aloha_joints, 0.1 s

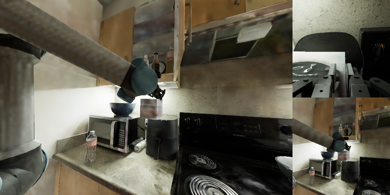R joints -225 -95 116 -171 -57 -17, 582 -202 450, 90 -13 -42, -14 -99 0, 14. Camera -22 -349 400, 93 37 8, 36 -93 4
[-3.924, -1.665, 2.029, -2.983, -0.997, -0.305, 0.17]

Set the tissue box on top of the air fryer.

[-3.846, -1.492, 1.842, -2.995, -1.065, -0.260, 0.17]
